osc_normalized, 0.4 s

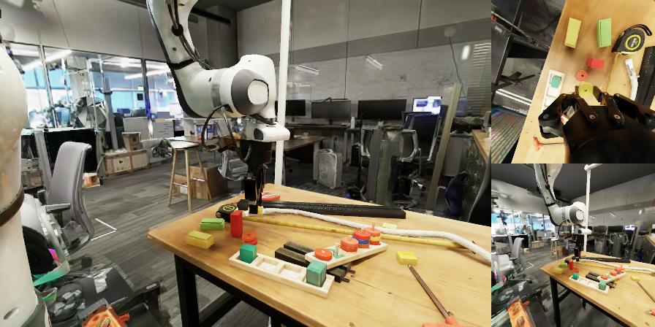R 481 147 99, -3 2 -100, 81 58 -2, 35. Camera 68 -311 343, 63 75 -21, 76 -65 -2

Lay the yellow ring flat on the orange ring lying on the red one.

[-0.013, 0.025, -0.015, -0.005, -0.004, -0.034, 1.00]
